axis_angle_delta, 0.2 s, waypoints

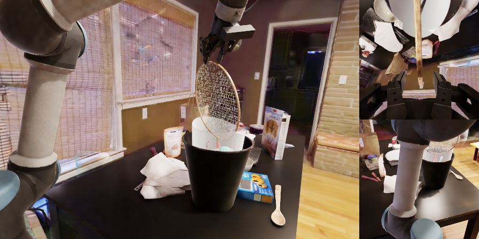R 610 -161 574, 41 56 -72, -89 42 -18, 43. Camera 8 -598 523, 70 68 -22, 71 -71 3

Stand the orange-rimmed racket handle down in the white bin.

position: -0.5 0.1 2.6; rotation: 0.02 0.21 0.98 0.1; gripper: 5.0
